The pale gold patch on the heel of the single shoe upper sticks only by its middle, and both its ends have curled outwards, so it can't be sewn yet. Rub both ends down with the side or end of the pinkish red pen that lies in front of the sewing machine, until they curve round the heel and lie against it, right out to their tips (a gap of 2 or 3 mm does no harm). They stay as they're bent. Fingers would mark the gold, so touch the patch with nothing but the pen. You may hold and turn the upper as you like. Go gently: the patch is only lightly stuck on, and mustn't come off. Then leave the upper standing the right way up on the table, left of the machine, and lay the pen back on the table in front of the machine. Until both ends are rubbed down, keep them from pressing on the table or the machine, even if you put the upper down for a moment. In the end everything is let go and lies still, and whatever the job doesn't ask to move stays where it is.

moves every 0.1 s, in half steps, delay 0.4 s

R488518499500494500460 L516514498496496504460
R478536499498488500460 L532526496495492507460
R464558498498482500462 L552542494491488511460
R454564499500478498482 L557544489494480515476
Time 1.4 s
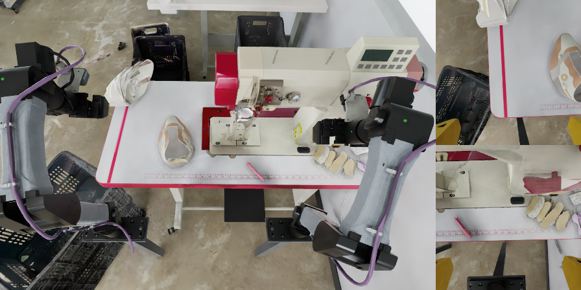C560 R584638339501588548600499500093 L407640358499588547600502498093

R456562503504478496491 L551538490498474518486
R459560507505480495500 L545536491500470520500
R461562509506482497500 L541536493500466520500
R461560511506484497500 L540538493498466520500
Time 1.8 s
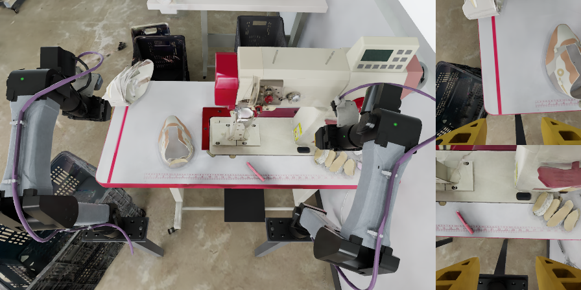C560 R579647338495590544600501509037 L417647358497592540600505496033

R461562511504484498500 L542546495496466521500
R461562511506484497500 L544554495492466521500
R463562510506484497500 L541554491491466523500
R461562511506484497500 L541554487491468523500
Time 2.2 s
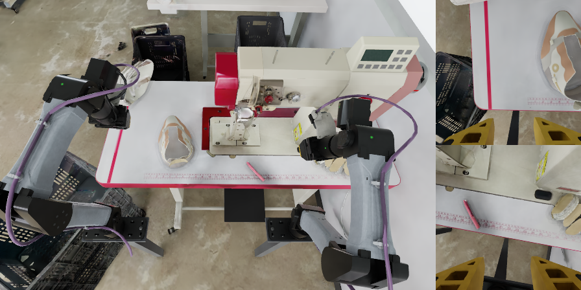C560 R571659337489590541597501524037 L429653356487592537599513502031

R459562513506482497500 L540552483491468525500
R459562513506484499500 L538548481491470525500
R459562511506484499500 L538546481489470525500
R457562513508484499500 L540540483491472525500
